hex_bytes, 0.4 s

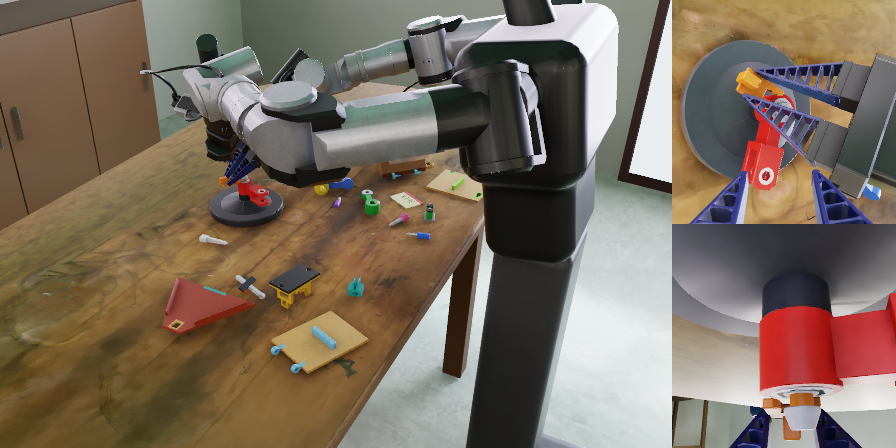R -231 706 1363, -61 73 -32, 46 0 -89, 24. L -204 611 1298, -9 76 64, 46 -54 71, 37. Camera 788, 0 51 86, 100 0 0

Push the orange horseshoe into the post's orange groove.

81F7FF82C802812803FFF800800800800800800A4F
